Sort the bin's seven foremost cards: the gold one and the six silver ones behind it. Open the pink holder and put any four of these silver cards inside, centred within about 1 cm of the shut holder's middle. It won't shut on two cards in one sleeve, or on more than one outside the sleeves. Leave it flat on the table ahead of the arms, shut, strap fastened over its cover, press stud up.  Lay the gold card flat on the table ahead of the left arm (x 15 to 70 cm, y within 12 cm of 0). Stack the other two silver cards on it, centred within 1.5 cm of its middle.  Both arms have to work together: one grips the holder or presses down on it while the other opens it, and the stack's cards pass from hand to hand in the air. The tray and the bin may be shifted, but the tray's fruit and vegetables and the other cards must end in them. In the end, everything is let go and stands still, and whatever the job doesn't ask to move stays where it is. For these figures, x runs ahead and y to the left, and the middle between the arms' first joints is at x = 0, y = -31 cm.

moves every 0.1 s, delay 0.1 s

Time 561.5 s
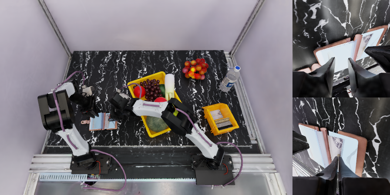C560 R445736354443578524581559501000 L427734358542591503591458506024

R503505499 L484506502500499509500
R503506499 L484506501499499509500
R503505499 L484506501499499509500
R503505499 L487506501499500509500
R503505499 L490506501499500509500
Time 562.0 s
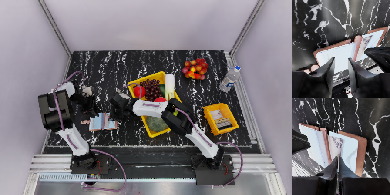C560 R445736354443578524581559501000 L427734358542591503590458507024

R503505500 L493506501500500509500
R503505499 L495506502500500509500
R503505499 L497506502500501509500
R503505500 L499506502500502509500
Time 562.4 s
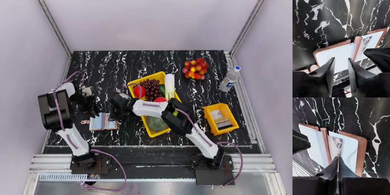C560 R445736354443578524581559501000 L427734358542591503590458510024

R503504499 L501506502501502509500
R503505499 L501506502501502509500
R503505499 L498506502502502509500
R503505499 L495506502502502509500
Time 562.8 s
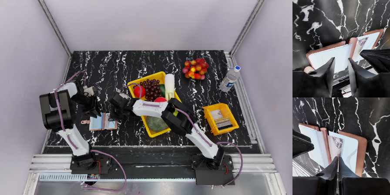C560 R445736354443578524581559501000 L430734358542591502590458510024

R503504499 L492506502502502509500
R503504499 L491506502502502509500
R503504500 L491506502502502509500
R503505499 L491506502501502509500
R503505499 L491506502501502509500
R503505499 L491506502502503509500
R503504500 L491506502502503509500
R503504500 L491506502502503509500
R503504499 L491505502502503509500
R503505499 L491506502502503509500
R503504499 L491506502502503509500
R503504499 L492500502502503509500
R503505499 L493494502502503509500
R503505499 L488492502502503509500
R503505499 L483490501502503509500
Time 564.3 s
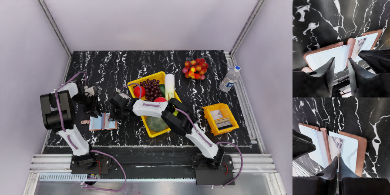C560 R445736354443578524581559501000 L431734358542591502590458511024

R503504499 L475491502502502509500
R503504499 L470492502502502509500
R503505499 L467492502502502510500
R503505499 L467492502502502510500
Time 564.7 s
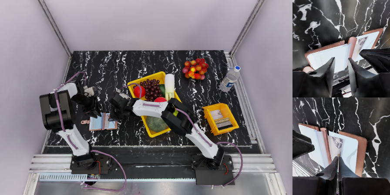C560 R445736354443578524581559501000 L429734358542591503590458510024

R503504499 L473492502501503510500
R503504500 L477493502500503510500
R503505499 L480493502500503510500
R503504499 L481494502500503510500
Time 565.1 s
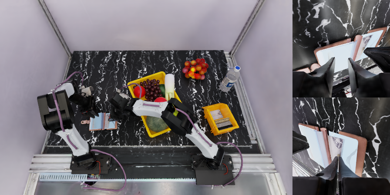C560 R445736354443578524581559501000 L427733358542590504590457510024

R503504499 L481493502500502510500
R503504499 L481493502500502510500
R503505499 L482494502500502509500
R503504499 L486497499500501508500
